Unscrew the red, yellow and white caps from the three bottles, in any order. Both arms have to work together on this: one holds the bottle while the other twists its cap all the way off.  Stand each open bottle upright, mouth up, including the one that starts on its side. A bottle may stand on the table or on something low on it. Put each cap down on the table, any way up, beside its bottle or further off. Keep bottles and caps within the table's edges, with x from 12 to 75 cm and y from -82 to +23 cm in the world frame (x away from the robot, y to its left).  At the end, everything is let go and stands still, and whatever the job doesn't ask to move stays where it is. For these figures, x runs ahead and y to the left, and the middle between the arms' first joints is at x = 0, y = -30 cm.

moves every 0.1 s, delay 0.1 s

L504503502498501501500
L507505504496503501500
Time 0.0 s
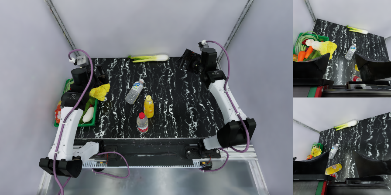C560 R548664403465540585585552510089 L435660377500538592597477510089

L518513510489507504500
L527518515485511506500
L535519517482514508500
L536520515482515509500
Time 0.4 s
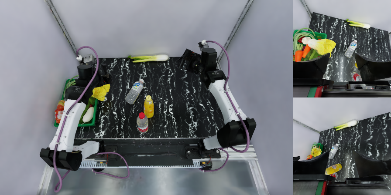C560 R548664403465540585585552510089 L441668382505552585598482506089

L524511507488511507500
L523513504488511507500
L523515503487512507500
L521508504490510506500
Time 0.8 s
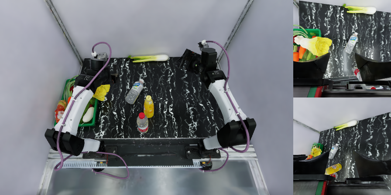C560 R548664403465540585585552510089 L449675385509565575599489498089

L524516506487512506500
L523522504485512507500
L520514503489510506500
L521520504487511506500
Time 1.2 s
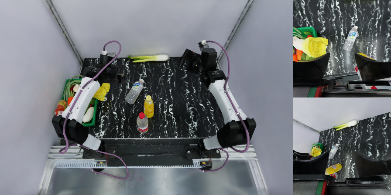C560 R548664403465540585585552510089 L456682388511576564599494489089

L520525502485512507500
L516517503488510506500
L519523504486511506500
L519527502484512507500
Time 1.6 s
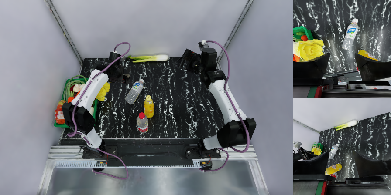C560 R548664403465540585585552510089 L461692389511585551598498482089

L516518502488511505500
L518525502486512506500
L517527498485512507500
L517520500487511506500
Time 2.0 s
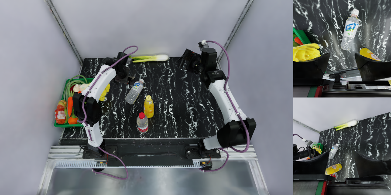C560 R548664403465540585585552510089 L465699392510592539597501474089

L516521498487510505500
L512518494488509505500
L510513494490508504500
L509511495491508503500
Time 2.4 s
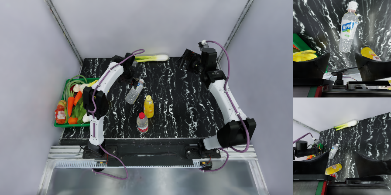C560 R548664403465540585585552510089 L470708393507596526594503466089

L508509494492507503500
L507507495493506502500
L505503494495505502500
L505502494495505501500
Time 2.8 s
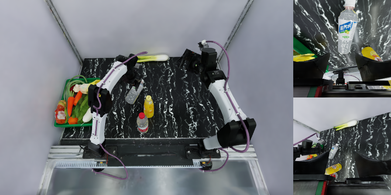C560 R548664403465540585585552510089 L471712393505598520592503462089

L506502494495505501500
L506503496495505501500
L507505495495505502500
L505503494495504501500
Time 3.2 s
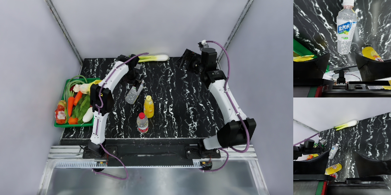C560 R548664403465540585585552510089 L472714393504598517591503460089

L504500494496503501500
L503496495497503500500
L502495496498502500500
L502496495
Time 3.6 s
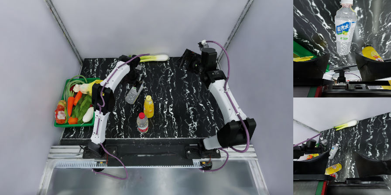C560 R548664403465540585585552510089 L473715393504599516591503459089

L502497495
L502498496
L502498497
L501500498
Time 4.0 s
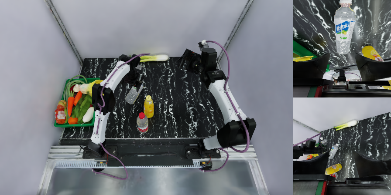C560 R548664403465540585585552510089 L473714392504599515591502458089

hold
hold
hold
hold
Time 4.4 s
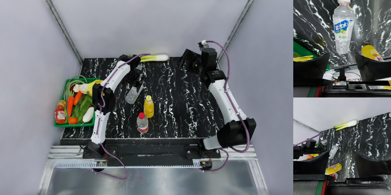C560 R548664403465540585585552510089 L473714392504599514590502457089

hold
R499501500499500501468 L501506501
R498502500497500502468 L501512501
R495505499494499504476 L501527500
R492507499491499506500 L501541500500501500500
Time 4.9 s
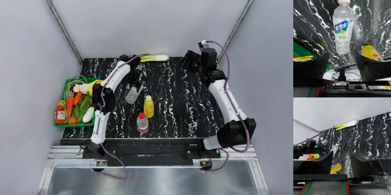C560 R548665402465542584584553509057 L473716392504599513590502457089

R491505500491499506500 L501541501
R490502500490499508500 L503537505504501498500
R488497499490499509500 L506534509506501497500
R486497498488499510500 L505532509506501498500
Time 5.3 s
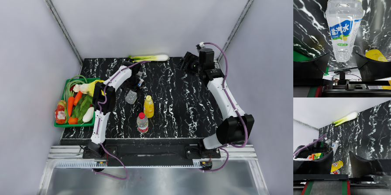C560 R546671402462550578582558503057 L472730390502599510590502456089

R485498497487500511500 L505528508505501498500
R485500496486500511500 L505521508505501498500
R486502495485500511500 L503518505503501499500
R485501495485500511500 L501514503
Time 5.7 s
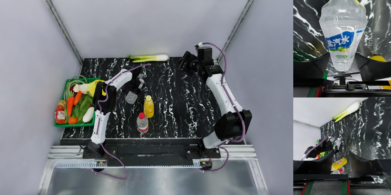C560 R543674402458557571576564493057 L474736392504599514590502456089

R484500495485500511500 L500511501
R484500494485500511500 L500508499500500500492
R483500494485500511500 L499507498500500500492
R482499493485500511500 L499507497500500500485
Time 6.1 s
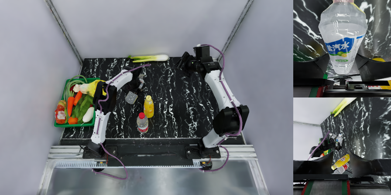C560 R540677401454563562570569482057 L474737393505599515590502456082

R482499493485500511500 L499507497500500500491
R481499493485500510500 L499505497500500500485
R481499492484500510500 L500500500501500500491
R480499492484500510500 L501498502501500500486
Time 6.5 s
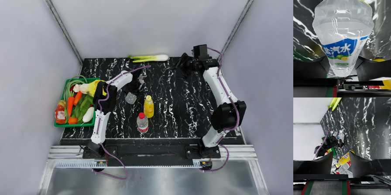C560 R537679400450568553564571470057 L473740392504599514590502456065

R480500492484500510500 L501497501501500500491
R481500492484500510500 L500497501500500500482
R480500492483500510500 L500497501500500500487
R481499492483500510500 L500489501500500500490
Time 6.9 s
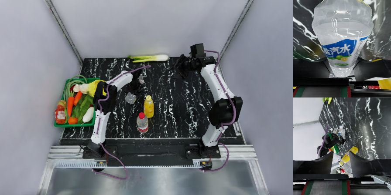C560 R534682398446571545559570460057 L474740392504599514589502455056

R480499491483500510500 L500482501500500500490
R481499490483500510500 L501468502503503498491
R481499490483500510500 L502456503506507496490
R481498490483500510500 L503459502511512494490
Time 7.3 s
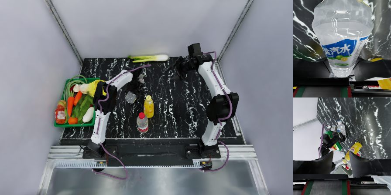C560 R530684397441573534553567448057 L474737392505599514589502455056

R481498490483500510500 L504462503515517491490
R481497490482500510500 L505470503518520490490
R481496490482500510500 L506481505519521489490
R482496490482500510500 L508488509521522489490
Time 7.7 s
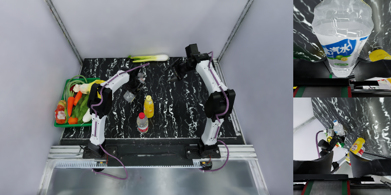C560 R526687396436573523547561436057 L473730390514596523581502441056

R482496489481500509500 L509489511522522489490
R482496488481500509500 L510485514524522488490
R482495489481500509500 L511481517525521487490
R483495488481500509500 L513477518526521486490
